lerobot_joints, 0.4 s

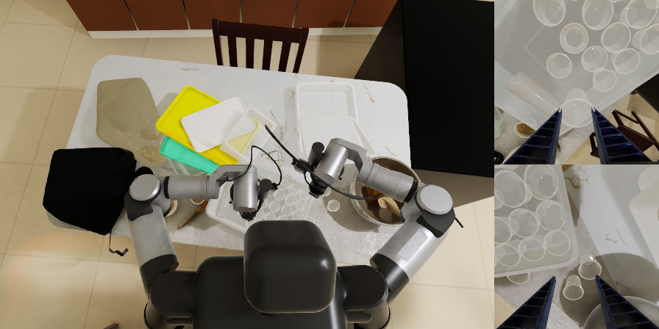R joints -72 -66 67 -108 -82 84 -85, 345 -226 105, 0 0 -100, 82 -57 0, 55. L joints -76 40 -64 -117 77 97 63, 270 55 119, 0 0 -100, -91 -42 0, 41. Camera 65 44 1204, 32 -1 -95, -2 -100 0
{"right_j1.pos": -72.4, "right_j2.pos": -65.8, "right_j3.pos": 66.8, "right_j4.pos": -108.5, "right_j5.pos": -82.4, "right_j6.pos": 84.3, "right_j7.pos": -85.2, "right_grip.pos": 53, "left_j1.pos": -75.8, "left_j2.pos": 40.2, "left_j3.pos": -64.3, "left_j4.pos": -116.9, "left_j5.pos": 76.6, "left_j6.pos": 96.7, "left_j7.pos": 62.6, "left_grip.pos": 40}

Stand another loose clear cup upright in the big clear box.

{"right_j1.pos": -68.6, "right_j2.pos": -69.6, "right_j3.pos": 67.3, "right_j4.pos": -105.8, "right_j5.pos": -81.5, "right_j6.pos": 80.6, "right_j7.pos": -91.5, "right_grip.pos": 54, "left_j1.pos": -84.0, "left_j2.pos": 31.9, "left_j3.pos": -70.1, "left_j4.pos": -94.1, "left_j5.pos": 77.5, "left_j6.pos": 89.6, "left_j7.pos": 106.9, "left_grip.pos": 39}
